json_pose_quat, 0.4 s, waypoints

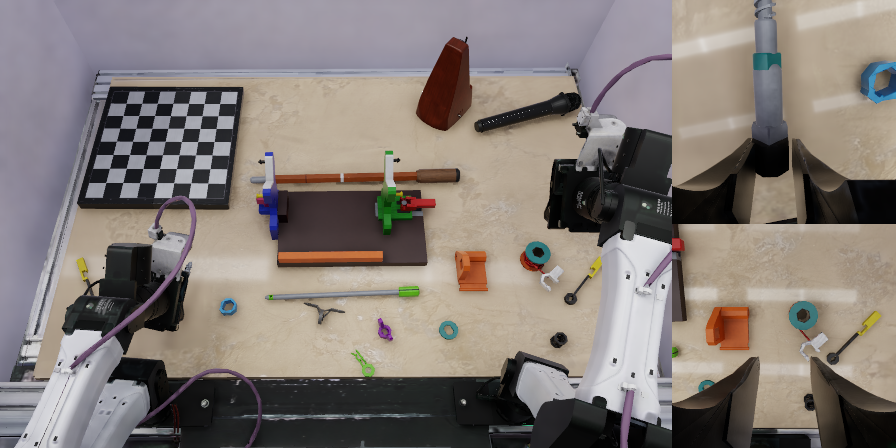R 245 -357 235, 65 0 -76, 0 -100 -1, 38. L 155 287 46, 49 -9 -87, -22 -97 -3, 25. Camera -165 -13 957, 48 1 -88, 0 -100 -1
{"right": {"position": [0.245, -0.357, 0.235], "rotation": [0.002, -0.938, 0.003, -0.348], "gripper": 0.038}, "left": {"position": [0.155, 0.287, 0.046], "rotation": [0.017, 0.959, -0.112, 0.259], "gripper": 0.025}}

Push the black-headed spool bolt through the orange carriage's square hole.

{"right": {"position": [0.245, -0.347, 0.210], "rotation": [0.001, -0.943, 0.125, -0.308], "gripper": 0.087}, "left": {"position": [0.165, 0.247, 0.076], "rotation": [0.000, 0.922, -0.146, 0.358], "gripper": 0.013}}
